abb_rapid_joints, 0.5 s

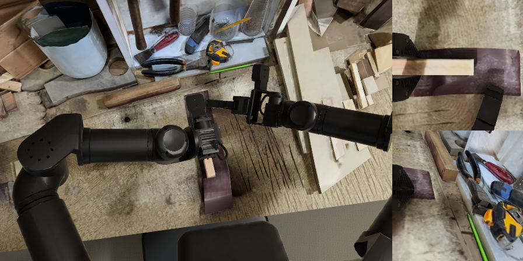R joints -82 -53 113 -103 -140 3 -6, 503 -59 16, 39 67 -63, 5 -70 -71, 0. L joints 89 155 71 -115 165 -9 74, 360 -23 31, 6 0 -100, 7 -100 0, 26. Camera 153 32 993, 26 -3 -96, -13 -99 0
T_ROB_R: MoveAbsJ [-81.5,-53.1,113.4,-102.5,-139.5,3.2,-5.7], vmax, fine, tool0;
T_ROB_R: g_MoveTo 0.0;
T_ROB_L: MoveAbsJ [89.1,155.0,71.4,-114.7,165.2,-8.8,74.0], vmax, fine, tool0;
T_ROB_L: g_MoveTo 25.9;

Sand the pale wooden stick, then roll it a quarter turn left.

T_ROB_R: MoveAbsJ [-81.5,-53.1,113.6,-102.5,-139.6,3.4,-6.0], vmax, fine, tool0;
T_ROB_R: g_MoveTo 0.4;
T_ROB_L: MoveAbsJ [88.9,155.4,71.5,-110.6,165.7,-5.0,73.0], vmax, fine, tool0;
T_ROB_L: g_MoveTo 0.0;
